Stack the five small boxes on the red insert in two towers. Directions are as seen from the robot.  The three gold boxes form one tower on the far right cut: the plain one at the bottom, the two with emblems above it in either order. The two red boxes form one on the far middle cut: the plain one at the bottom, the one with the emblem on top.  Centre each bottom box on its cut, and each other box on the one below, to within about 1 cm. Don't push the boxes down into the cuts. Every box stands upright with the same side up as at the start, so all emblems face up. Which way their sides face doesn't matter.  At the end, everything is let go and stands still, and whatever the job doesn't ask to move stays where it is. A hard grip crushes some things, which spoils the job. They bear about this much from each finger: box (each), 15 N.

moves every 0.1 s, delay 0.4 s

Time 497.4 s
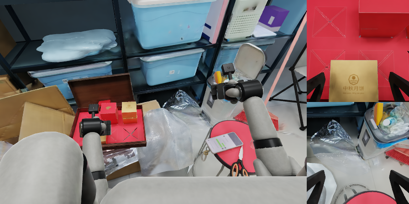C546 R583620383512564576598481501090e578600267 L431659356485582555599509514088e466611253

L499504494
L499501496
hold
L500498500
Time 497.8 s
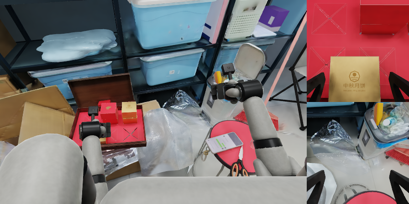C546 R583620383512564576598481501090e578600267 L430661354485582556599509514088e466611251

hold
hold
hold
hold
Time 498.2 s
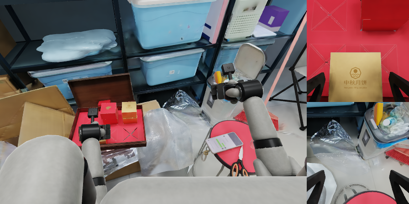C546 R583620383512564576598481501090e578600267 L430662353485582556599509514088e467612249

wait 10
L498501499
L497502499
L497509499
L499515499
L500519497
